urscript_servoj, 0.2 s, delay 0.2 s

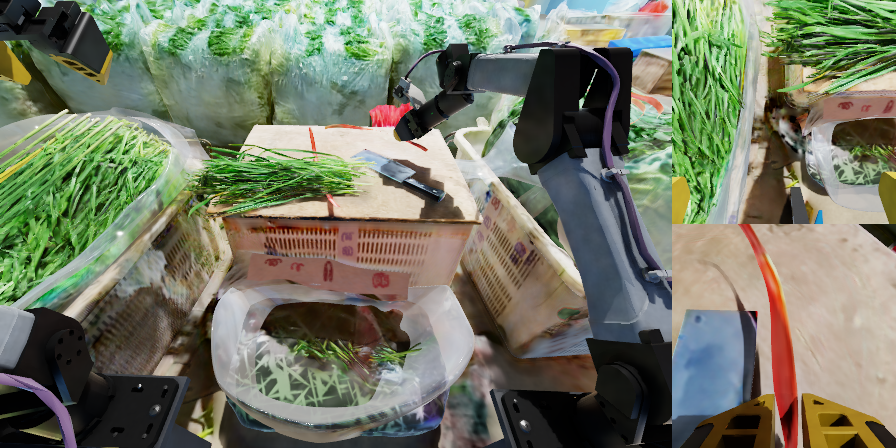R joints 7 152 139 -42 -31 -34, 615 -143 75, 43 56 -71, 78 -62 -3, 9. L joints 13 78 97 -83 7 12, 279 346 306, 45 -2 -89, -1 -100 2, 93. Camera -73 -1 404, 72 2 -69, 4 -100 0
servoj([0.1204, 2.6544, 2.4328, -0.7406, -0.5331, -0.5960]) # right
rq_move(231) # right
servoj([0.2277, 1.3594, 1.6860, -1.4402, 0.1186, 0.2065]) # left
rq_move(0) # left

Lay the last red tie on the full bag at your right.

servoj([0.1189, 2.6338, 2.4124, -0.7358, -0.5438, -0.6017]) # right
rq_move(244) # right
